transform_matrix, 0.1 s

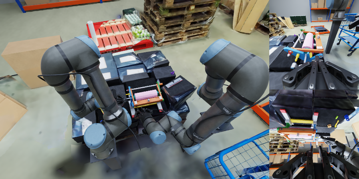R 188 114 294, 85 11 -51, -13 99 1, 25. L 332 190 202, 1 -86 -50, -100 0 -1, 0. Camera -264 245 1146, 59 -12 -79, -22 -98 -1
right matrix: -0.509 -0.125 0.852 0.188 -0.052 0.992 0.115 0.114 -0.859 0.014 -0.512 0.294; gripper: 0.025
left matrix: -0.004 -1.000 0.005 0.332 -0.504 -0.003 -0.864 0.190 0.864 -0.006 -0.504 0.202; gripper: 0.000

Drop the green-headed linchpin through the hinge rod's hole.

right matrix: -0.503 -0.131 0.854 0.183 -0.059 0.991 0.118 0.128 -0.862 0.009 -0.506 0.285
left matrix: -0.004 -1.000 0.005 0.332 -0.504 -0.002 -0.864 0.190 0.864 -0.006 -0.504 0.202
